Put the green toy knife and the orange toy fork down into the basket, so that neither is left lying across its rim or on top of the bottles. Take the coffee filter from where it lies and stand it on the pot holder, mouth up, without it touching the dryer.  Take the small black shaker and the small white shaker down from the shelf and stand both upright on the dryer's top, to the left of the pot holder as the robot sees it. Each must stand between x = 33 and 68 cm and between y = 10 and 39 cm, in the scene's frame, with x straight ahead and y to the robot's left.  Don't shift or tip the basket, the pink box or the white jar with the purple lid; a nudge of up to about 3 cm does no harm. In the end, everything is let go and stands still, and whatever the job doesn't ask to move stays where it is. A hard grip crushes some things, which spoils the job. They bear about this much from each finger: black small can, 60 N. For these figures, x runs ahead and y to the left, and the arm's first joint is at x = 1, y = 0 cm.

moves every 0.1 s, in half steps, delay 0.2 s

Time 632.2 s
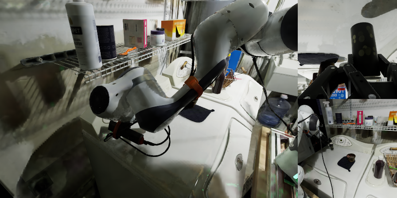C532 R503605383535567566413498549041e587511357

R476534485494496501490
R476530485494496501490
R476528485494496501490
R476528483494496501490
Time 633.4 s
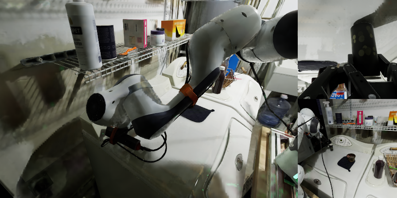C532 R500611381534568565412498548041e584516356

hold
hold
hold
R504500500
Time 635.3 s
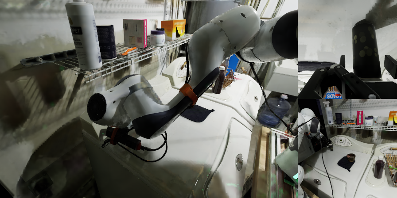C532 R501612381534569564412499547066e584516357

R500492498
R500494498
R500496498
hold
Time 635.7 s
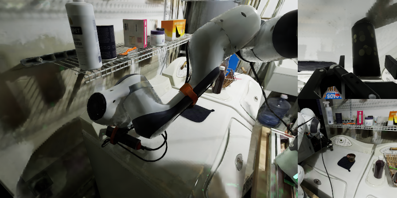C532 R500611381534569564412499547065e585515356

hold
hold
R497486492
R492474485
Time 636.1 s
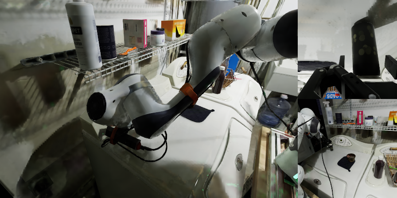C532 R500611381533569565412499547065e585515356

R484456470
R479444460
R475416455494498503500
R473392455491496505500
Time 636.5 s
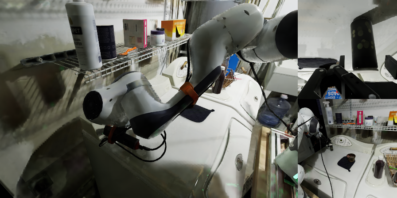C532 R499606379534568566412497548065e584515354

R480372482487492512468
R489362511484490516468
R503366546482486520471
R514376569481484524481
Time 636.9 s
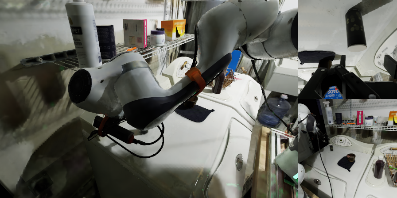C532 R494588372528571565412492547053e588508352

R524390586481480526490
R531398593483480526500
R535404595485478528500
R535408593487478528500
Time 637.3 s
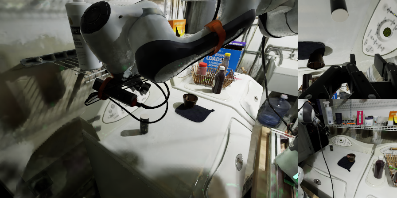C532 R493567384514580559411483543033e601494356

R531412595487478528500
R527416596487478528500
R516432591489480523500
R506448586490482519500
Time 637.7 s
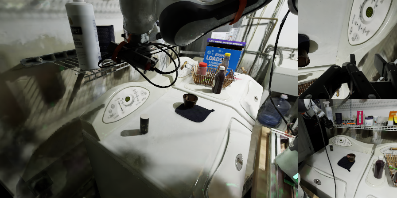C532 R495553398499584554411474538033e614483359

R497462579490482517500
R485472576490484515500
R479476579492484515500
R473476582492484515500
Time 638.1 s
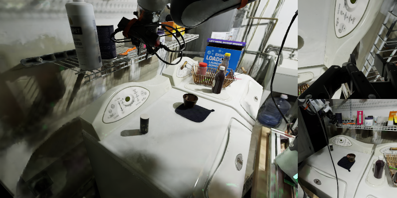C532 R495542413485586549413465534033e623479361

R465474584492484515500
R458474587490484515500
R450478588490486515500
R447484585490486515500
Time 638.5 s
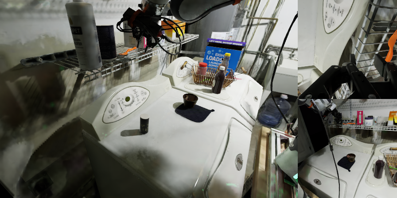C532 R493538425477586546414460531033e624479364

R451494566491488513500
R454498558493488511500
R457498549493488511500
R461496545493490511500
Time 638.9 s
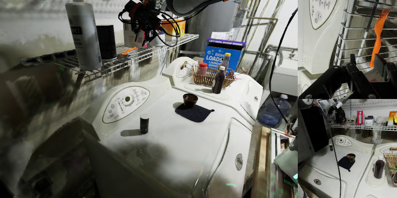C532 R489535435471586542415457530033e622482369

R465496544495490509500
R470498536497492506500
R471500531497492506500
R475502529497492506500
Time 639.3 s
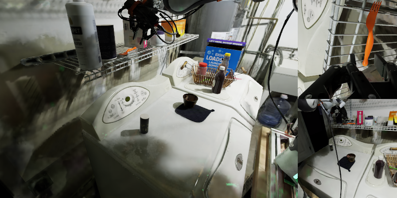C532 R487534440468586540416455529033e620484372

R475502529497492506500
R477500531497492506500
R478500533497492506500
R477502529497492506500
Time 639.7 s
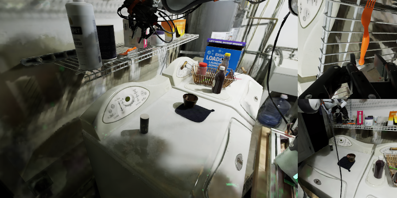C532 R485533442467586539416454528033e619485374

R481504524497492506500
R482504518499494506500
R484506516498494504500
R485504514498494504500
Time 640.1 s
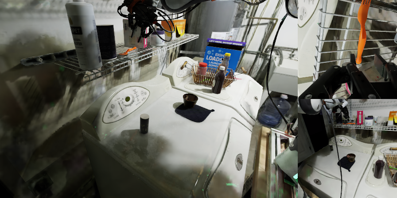C532 R484533444465586538416453528033e618486375

R485504514498494504500
R487506514498496504500
R491504509
R494502505
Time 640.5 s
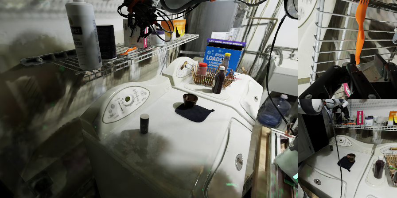C532 R483533445464585538416452527033e618487375

hold
R500498496
R502498496
R504500496
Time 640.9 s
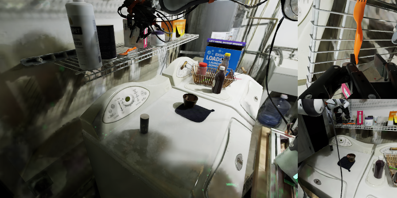C532 R482533447462585537417452527033e617488377

R504500498
R504500500
R504500500
R504500500
R504500500
R504500498
R504500498
R504500498
R504500498
R504500498
R504502498
R504502500
R504502500
R493514495489494505500
R485528490477490513500
R475542491472486517500
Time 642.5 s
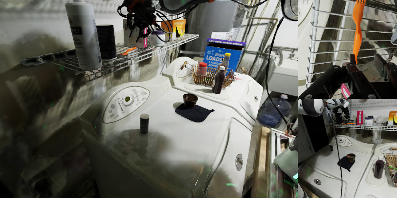C532 R482534446462585535417452527033e617488377

R468550498472486519500
R468546502480488516500
R466542506487492512500
R468536506495494507500
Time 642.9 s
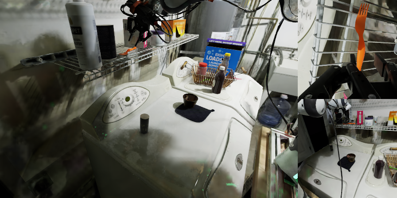C532 R480538444455587522418450529033e618489380

R470530503497496506500
R472524503499496506500
R474516505
R477516507
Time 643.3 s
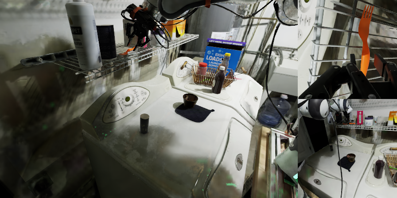C532 R478544444452586517419449530033e618491382

R477518507
R477520507
R475520507
R477518507500498502489
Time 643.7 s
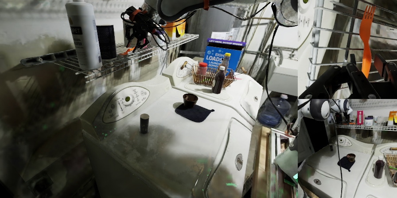C532 R477546444452586517419449530033e617492383

R479518506500498502489
R479518506502498502491
R481514506
R481514506
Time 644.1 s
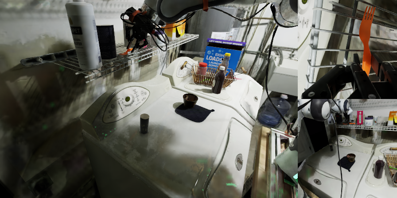C532 R477546444451586517420449530022e617492383

R483514506
R485514508
R487514508
R493514507
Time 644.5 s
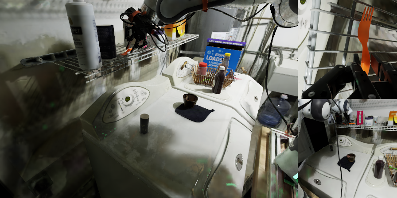C532 R475546444450585517420447529022e616493384

R497514506
R499514506
R500514504
R502514504
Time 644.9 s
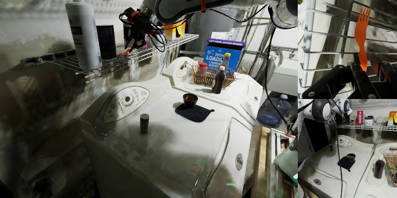C532 R474546445450585517420447529022e615494384

R502514504
R504514504500500496477
R504514504500500496477
R504514504500500496480
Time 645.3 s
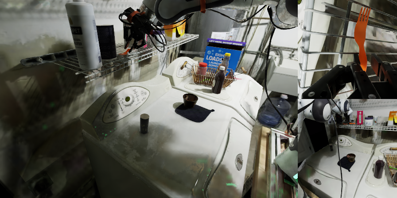C532 R474546445449585517421447529021e615494384

R506512501500500496485
R506512501500500496485
R506512501500500496485
R506510501
R506510501
R508510501
R508510501
R508510501
R508510501
R508510501
R508510501
R508510501
R508510501
R508510501
R508510501
R510494499
R510476499
R521458494502502498490
R531440488
R560438479507504505490
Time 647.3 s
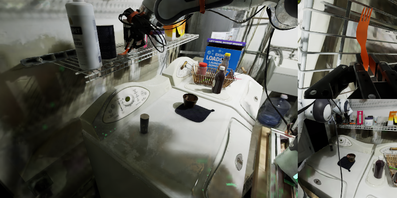C532 R473547445449585517420447529015e615494384

R587438472511504509490
R611446463511504511490
R630460471508506503490
R641472482508506497490
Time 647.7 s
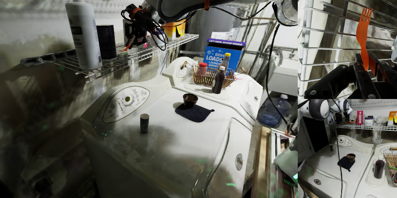C532 R477541444445581520423442527015e620489381

R642476492505506493490
R635482505503506488490
R628486513502504482490
R623490518499504478490
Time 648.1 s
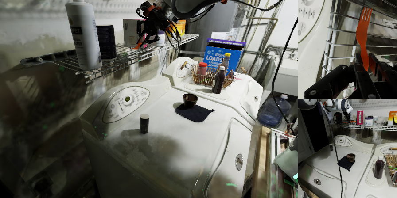C532 R491539445447582522423442527015e629481374

R619498519497504478490
R615502519496504480490
R613504519496504480490
R613506519496502480490
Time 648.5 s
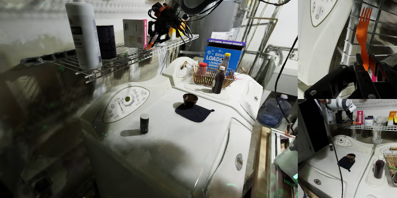C532 R505540451454586523418449528015e634478371

R611506519498502480490
R609506520498502480490
R607508520496504478490
R607506520496504478490
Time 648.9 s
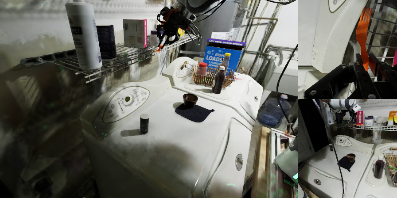C532 R520545459464591522414459529015e636477370

R605506522496504478490
R604504526497504478490
R604502530499504478490
R602502533499502478490
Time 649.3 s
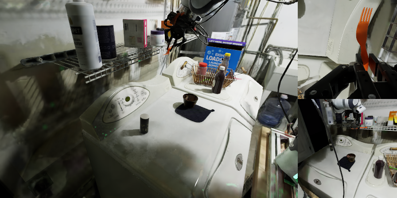C532 R531549465472594519411467532015e638477371

R600502533499502478490
R599504535499502478490
R595504537497504478490
R591506540497504478490
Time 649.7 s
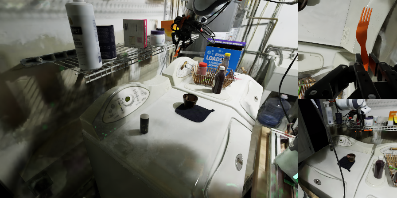C532 R545553471481596519409476533015e639477372

R589506542497504478490
R586504545498502480490
R584504547498502480490
R584504549498502480490
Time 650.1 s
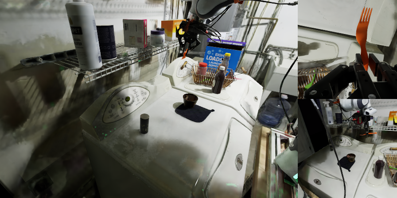C532 R558557478491598518407486535015e640478375

R584502549496504480490
R582502551496504480490
R582500551498504480490
R580500551498504480490
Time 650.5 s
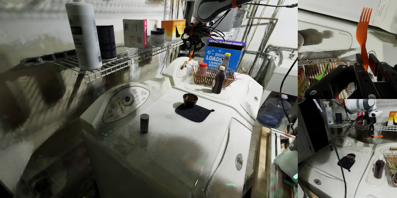C532 R572563487502599516407496537015e640480380

R580500551498504480490
R581500553498504480490
R581500553496506482490
R581502555496504482490
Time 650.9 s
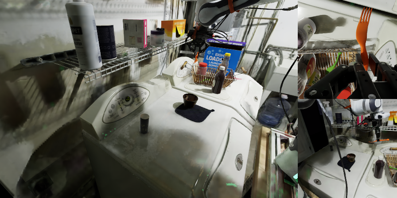C532 R583567495512598515408505538015e640483385

R581502555498504482490
R579502555498504482490
R579502555498504482490
R579504555498504482490
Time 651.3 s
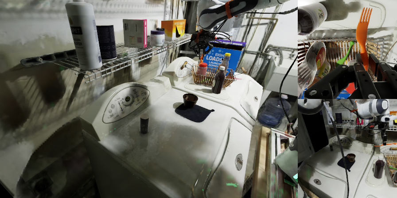C532 R594571503520597514409513540015e640486390

R577504556498504482490
R577506556498504482490
R575506556498506482490
R575506556498506482490
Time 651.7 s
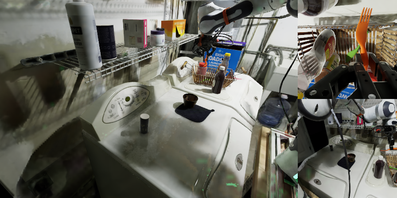C532 R606577512530595513412522541015e639492397

R569514555498502484490
R564522551496496484490
R560528547496494486490
R549538545497486488490
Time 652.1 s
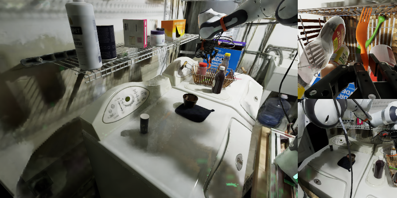C532 R616582519537592511414529542015e639498402

R541546544497480490490
R531554541497476492490
R527560539497474494490
R520560532498476496490
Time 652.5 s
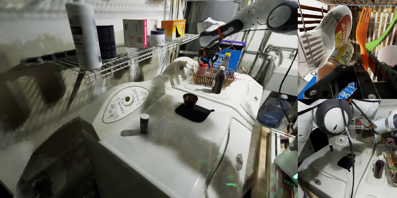C532 R623592524542590511413537534015e638504408

R517554526500482498490
R512536521500488500490
R510524517502492502490
R508514515502496502490
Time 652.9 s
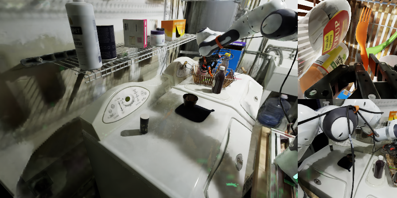C532 R626607527544589513411540522015e638510411

R508502513
R508500513
R506496513506498503490
R506494513506500503490
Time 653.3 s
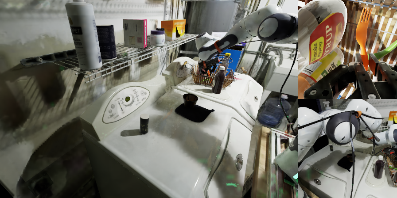C532 R626613527544589513411541520015e638513413

R505490511
R507490509
R507490509
R507492509
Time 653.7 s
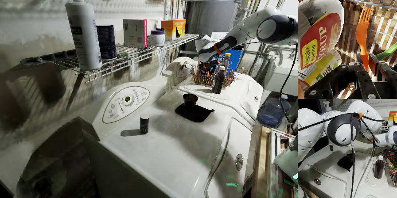C532 R626616528543589513411540519015e638514414

R507490509
R505486509
R505486509
R505486509
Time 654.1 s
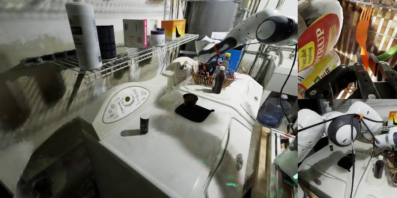C532 R626617528543589514411540519015e638515414

R505486509
R505486509
R505486507
R504486504
R502488500
R500488498
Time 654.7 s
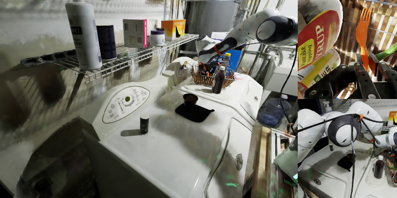C532 R627617529543589515410539520015e638515414

R498488496
R497490494
R499492494
R501496494
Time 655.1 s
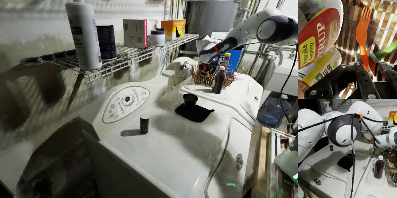C532 R626616530542589516410539521015e638514414

R503500492
R503502492
R503502492
R503500494
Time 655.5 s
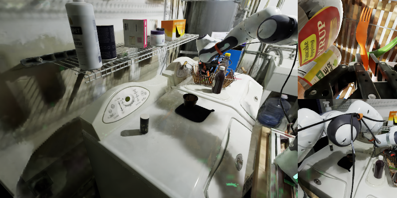C532 R626615530542589516410538521015e639514414

R502500496
R502498496
hold
hold
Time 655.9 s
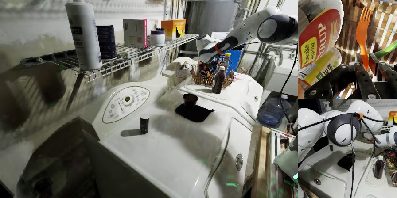C532 R626615529542589516410539521015e639514414

hold
hold
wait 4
R500500502500500500516
R500500502500500500516
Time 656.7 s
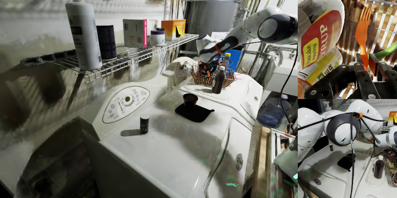C532 R627615529542589515410539521015e639513413

R500500502500500500516
R500500502500500500509
hold
hold
